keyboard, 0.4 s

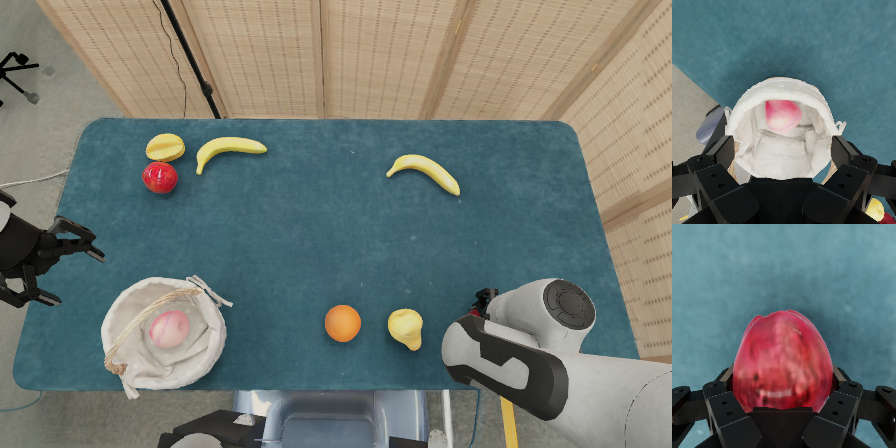R 321 812 75, 0 100 0, -6 0 -100, 71. L -432 607 137, 27 94 -21, 60 0 80, 85. Camera 851, 1 93 36, 100 -1 0

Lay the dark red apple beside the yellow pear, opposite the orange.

R> d1 f1 x40 L> r1 s1
